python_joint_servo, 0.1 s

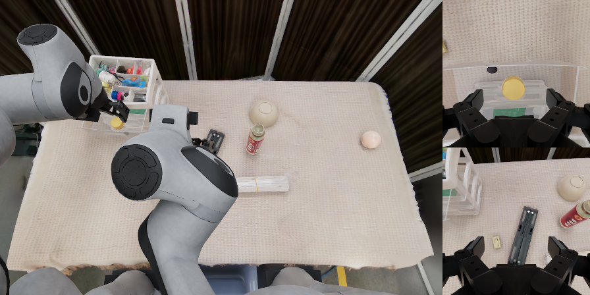R joints 2 -25 42 -148 -12 149 14, 390 53 282, 50 -5 -87, -10 -99 0, 85. L joints -44 3 50 -132 -1 135 149, 516 310 191, 1 3 -100, 13 99 3, 85. Camera 144 -36 845, 37 0 -93, -2 -100 -1
right.servo_j([0.027, -0.433, 0.736, -2.589, -0.210, 2.600, 0.248])
right.gripper.move(0.085)
left.servo_j([-0.766, 0.059, 0.874, -2.306, -0.015, 2.362, 2.602])
left.gripper.move(0.085)

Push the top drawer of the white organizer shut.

left.servo_j([-0.723, -0.289, 0.848, -2.500, 0.318, 2.357, 2.356])
